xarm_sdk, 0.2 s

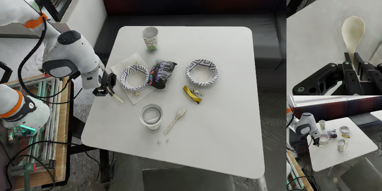R 370 47 53, 4 -6 -100, 75 66 -1, 12. Camera 587 -370 733, -8 47 -88, 97 -14 -17
arm.set_servo_cartesian([370.4, 47.5, 53.5, -179.6, 4.3, 131.2])
arm.set_gripper_position(114)

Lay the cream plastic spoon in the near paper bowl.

arm.set_servo_cartesian([393.5, 67.5, 85.2, -180.1, 6.7, 123.2])
arm.set_gripper_position(2)
